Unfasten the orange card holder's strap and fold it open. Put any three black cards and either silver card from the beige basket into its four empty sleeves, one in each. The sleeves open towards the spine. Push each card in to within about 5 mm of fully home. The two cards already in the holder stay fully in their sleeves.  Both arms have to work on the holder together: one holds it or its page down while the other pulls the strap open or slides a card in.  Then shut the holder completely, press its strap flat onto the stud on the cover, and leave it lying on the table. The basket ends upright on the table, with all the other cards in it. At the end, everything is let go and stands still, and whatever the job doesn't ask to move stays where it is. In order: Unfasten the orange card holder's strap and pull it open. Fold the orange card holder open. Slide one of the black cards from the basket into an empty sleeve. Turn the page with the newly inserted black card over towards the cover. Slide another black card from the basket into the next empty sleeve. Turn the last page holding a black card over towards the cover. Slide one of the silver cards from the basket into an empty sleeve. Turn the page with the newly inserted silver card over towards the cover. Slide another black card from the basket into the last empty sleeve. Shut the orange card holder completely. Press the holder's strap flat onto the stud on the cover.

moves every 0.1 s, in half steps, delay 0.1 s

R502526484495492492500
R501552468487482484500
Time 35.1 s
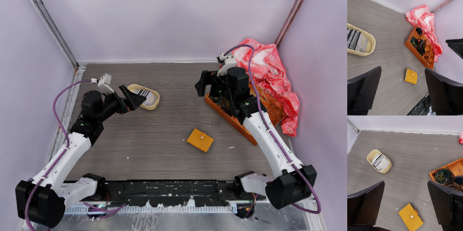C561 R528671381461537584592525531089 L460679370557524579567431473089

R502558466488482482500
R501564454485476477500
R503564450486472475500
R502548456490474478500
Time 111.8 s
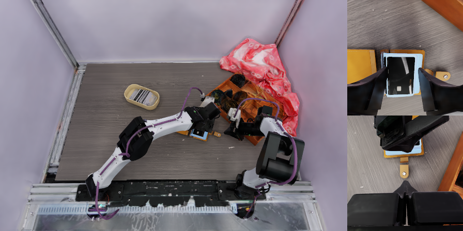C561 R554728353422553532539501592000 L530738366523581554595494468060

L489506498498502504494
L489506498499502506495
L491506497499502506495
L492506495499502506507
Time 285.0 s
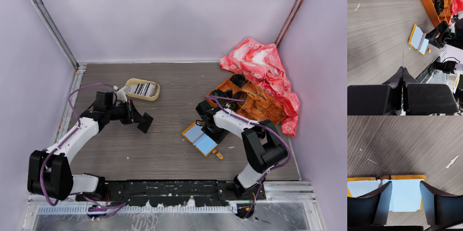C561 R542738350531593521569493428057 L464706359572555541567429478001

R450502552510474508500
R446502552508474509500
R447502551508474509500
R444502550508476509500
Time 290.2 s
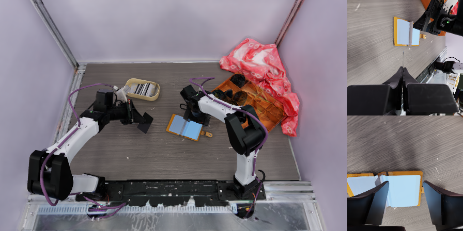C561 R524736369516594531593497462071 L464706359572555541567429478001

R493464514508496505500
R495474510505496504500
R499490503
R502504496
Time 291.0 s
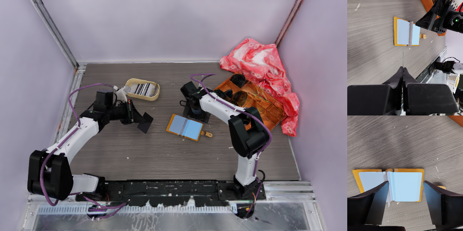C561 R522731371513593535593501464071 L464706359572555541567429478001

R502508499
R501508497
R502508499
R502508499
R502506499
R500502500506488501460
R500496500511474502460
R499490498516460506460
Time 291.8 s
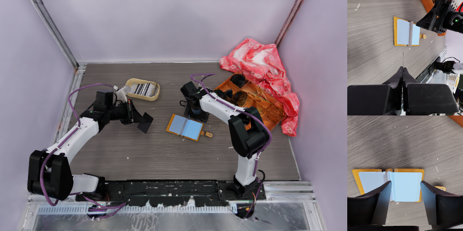C561 R523732371512593535595500468033 L464706359572555541567429478001

R496474505523454509467
R493460514528450513471
R493460519530450514488
R500468514529448512500
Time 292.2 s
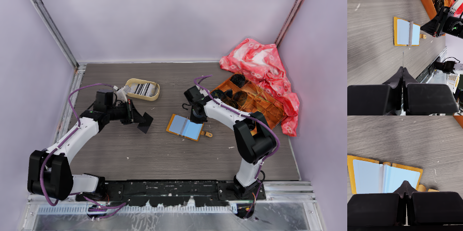C561 R523731369500590543599505490000 L464706359572555541567429478001

R502474511529448512500
R502476511529448512500
R499474513530446514500
R496474512531446515500
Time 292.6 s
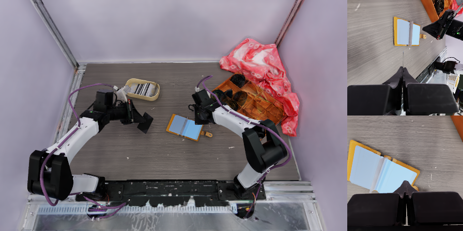C561 R526730367486586549599509513000 L464706359572555541567429478001

R495476510531446515500
R494478509531444515500
R492476510531444515500
R492476510531446515500 L525510510498500497500
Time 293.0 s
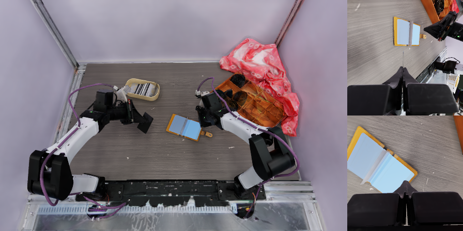C561 R528730366470581551592512537000 L464706359572555541567429478001

R491476508530448514500 L552520521497498492500
R491476508528456513500 L555522526496498491500
R490476507528456513500 L570526531497498488500
R491478504528456513500 L573522536499496487500
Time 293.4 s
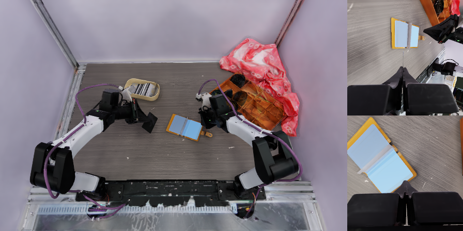C561 R529730366456575549583512555000 L470709361574555539565426480001

R492480503525462513500 L565518534500496488500
R491480501525460513500 L571518535501496487500
R491478501526456514500 L575512542503494486500
R494478502525462513500 L569504541506494487500
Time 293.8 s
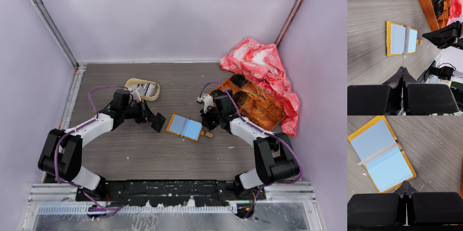C561 R530730366446570546572511569000 L480715365576553538562423483001

R494480499525458513500 L575506542506494487500
R492482495525456513500 L577506541506494487500
R492482495522460512500 L568502539507496488500
R493486493522458512500 L573512529506496491500
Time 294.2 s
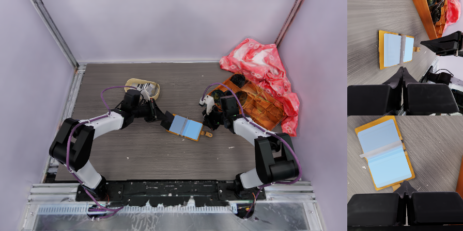C561 R531729366436564542560506580000 L491719369578550538559420485001

R494490487520456513500 L575518520506496494500
R495494484517460511500 L567516516507496496500
R493506485509470511500 L563520509507496496500
R489514486504480509500 L551518505507496496500
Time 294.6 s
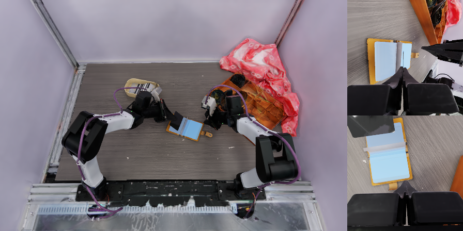C561 R531728366429559537546500589000 L500724370578550537558420485001

R488516489501486509500 L547516506507496496500
R492516491500492507500 L543514503507496496500
R492512495502494506500 L538508504507496496500
R493512497503496508500 L528502506507496496500
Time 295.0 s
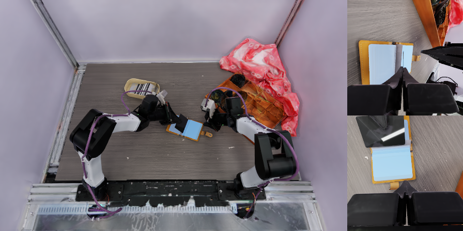C561 R531731365427559534543501590000 L505729369578550538558420485001

R493516497503496508500 L520498509507498496500
R493520497502496506500 L514498507505498497500
R493518500500496507500 L512500507505498497500
R493510500503496508500 L513502506
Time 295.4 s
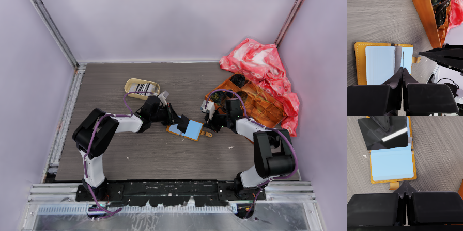C561 R531733365427559534543501590000 L506729369578549539558420485001

R493504500503496508500 L512506504
R493500497503496508500 L513506501
R493498500503496508500 L510504501
R493498497502496506500 L510500501
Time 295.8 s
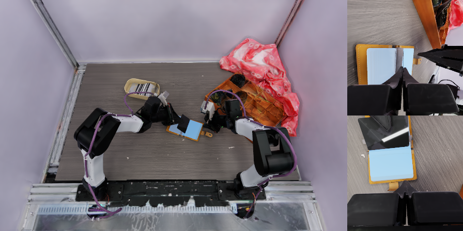C561 R531734365427559535543500590000 L507730370578548540557420485001

R493498497500496507500 L509498499
R495500496500496507500 L509500499
R496500498 L509500499
L508500497
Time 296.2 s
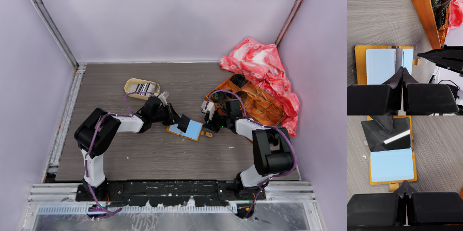C561 R530734365425557534542501591000 L507730370578547540557419484001

L504502500
hold
hold
hold
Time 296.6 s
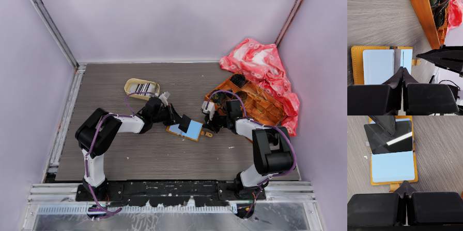C561 R530734365424556533541502591000 L508730370578547541557419483001

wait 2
R500510500 L496506498499506498500
R497518499 L494510494498510497500
R497518499 L494510494498510497500
R496518498 L496508493498510497500
R493514500 L493504497501508497500
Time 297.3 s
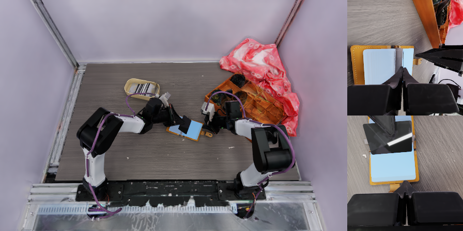C561 R530736364424556533541502591000 L509732369580547538556419484001

R493514500 L493504500501506497500
R496516500 L494504499
R496514500 L493506497
R497512502 L493504497
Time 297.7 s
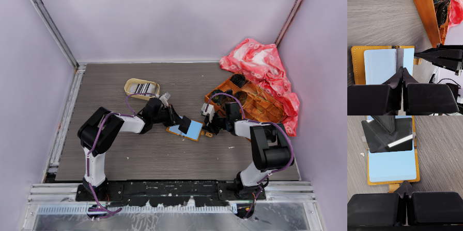C561 R530738364424556533541502591000 L509732369580546538555418483001

R496512500 L493504497
R496514500 L492504495
R497512499 L492504495
R498512497 L492504495
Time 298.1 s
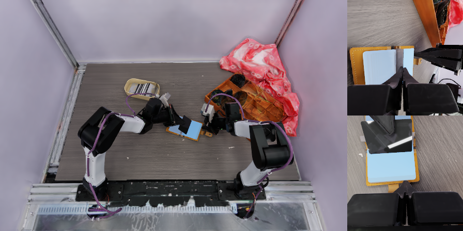C561 R529738365423554534541500591000 L509732369580546538555418483001

R500514496495504496500 L492504495
R498514494495504496500 L492504495
R498514494495504496500 L495504496
R500514496495504496500 L497504495
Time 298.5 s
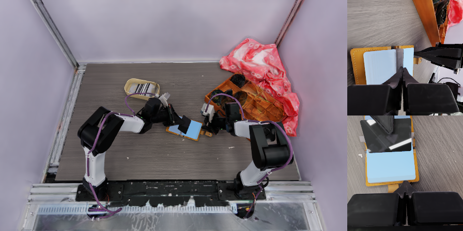C561 R529738365423554535541500591000 L508732369581546537554418482001

R500512496495502496500 L500502496
R500512496497502495500
R500512493497502495500
R501512494497502495500
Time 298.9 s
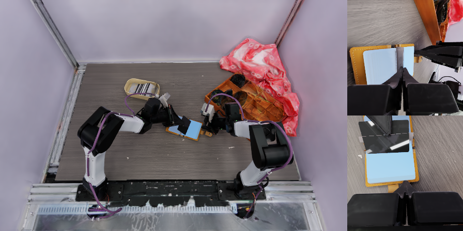C561 R529738365424554535542500591000 L508733369581546536554418482001

R500512493495502496500
R502512492495502496500
R502512492495502496500
R502512492495500496500 L497498502500496500500
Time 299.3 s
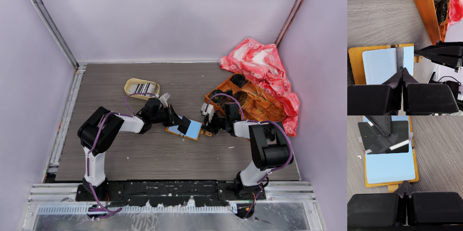C561 R529738365424554536542500591000 L508733369581546536554418482001

R502512492495500496500 L495498503501492502500
R502512492495500496500 L491498504501492502500
R502512492495500496500 L488498508499492503500
R502512492495500496500 L488500508499492503500
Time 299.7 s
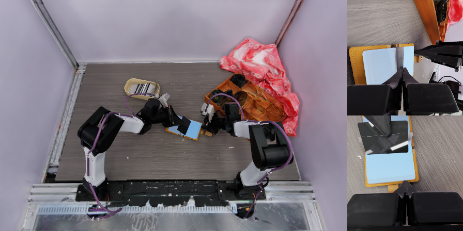C561 R529738365424554536542500591000 L508733369582545537554418481001

R502512492495500496500 L490502507499492503500
R502512492495502496500 L488504508499492503500
R502512492495502496500 L490508507498492504500
R502512492495500496500 L490508507498492504500
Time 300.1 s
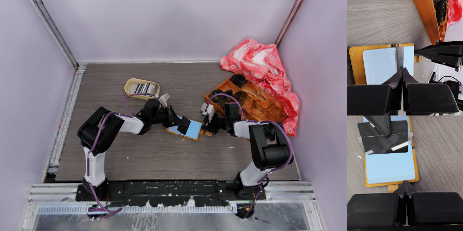C561 R529738365424554536542500591000 L507733369582544537553418481001

R502512492495500496500 L490506507498492504500
R502512492495500496500 L490506507498492504500
R502512492495500496500 L490508507498492504500
R502512492495500496500 L490508507498492504500
R502512492495500496500 L490506507498494504500
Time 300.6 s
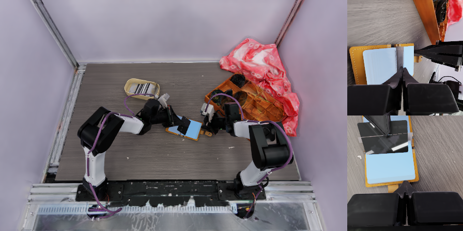C561 R529738365424554536542500591000 L507733369582544537553417481001

R502512492495500496500 L492506505498494504500
R502512492495500496500 L492506505498496504500
R502512492495500496500 L493506504498496504500
R502512492495500496500 L493506504
R502512492495500496500 L495506503
